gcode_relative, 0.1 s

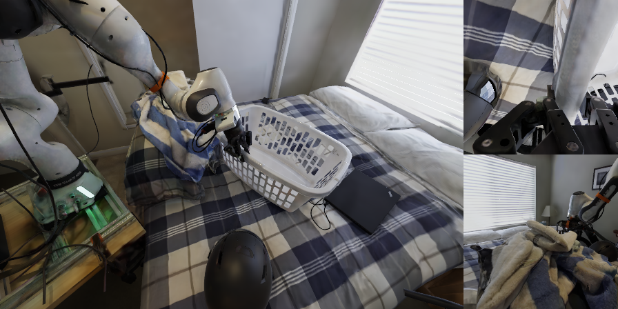R 505 -447 244, 12 -41 -91, 99 -6 16, 31. Camera 94 -728 732, 55 47 -69, 66 -75 1

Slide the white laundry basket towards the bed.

G91 G1 X4.6 Y-0.8 Z-0.4 A-0.2 B-0.3 C0.4 S0.2
